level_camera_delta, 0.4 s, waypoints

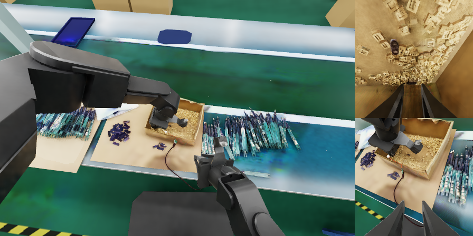R 73 490 133, -36 67 65, 93 28 23, 25. L -92 592 305, -42 91 0, -17 -7 -98, 25. Base. Camera 620, 0 87 49, 100 0 0

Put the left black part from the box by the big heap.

R500500500500500500501 L499504500500500501501 B500500500
